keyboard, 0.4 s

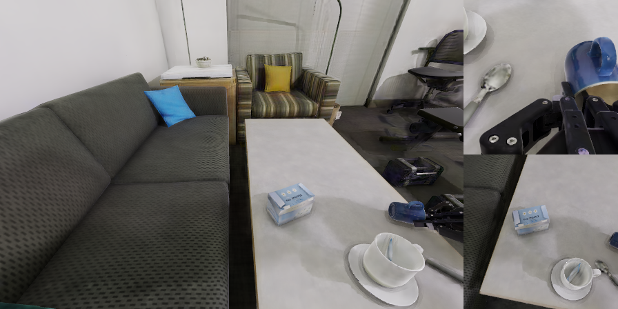R 544 476 351, -78 50 36, 41 -3 91, 9. Camera 511, -1 55 84, 100 2 0

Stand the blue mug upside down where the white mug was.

> r1 z22
